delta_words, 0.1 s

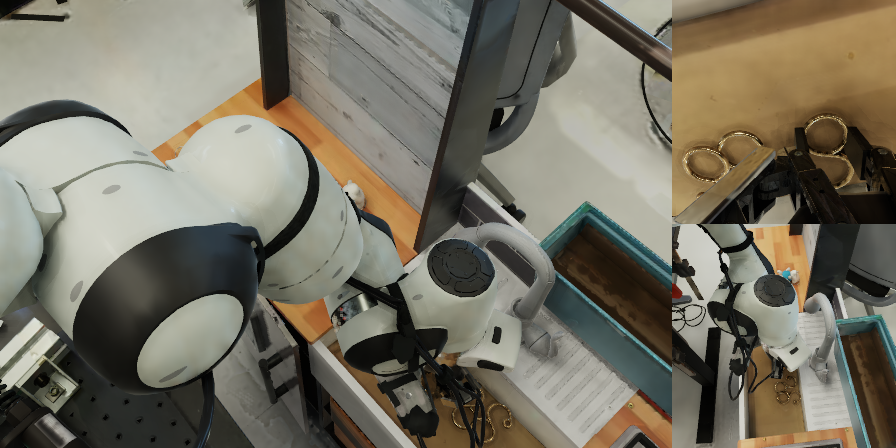R 139 1007 308, 4 100 -4, -49 5 87, 34. Camera 1033, 0 87 49, 100 0 0

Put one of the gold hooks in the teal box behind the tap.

R left 19 up 45 near 13 tipnear 1 tipleft 1 close 34
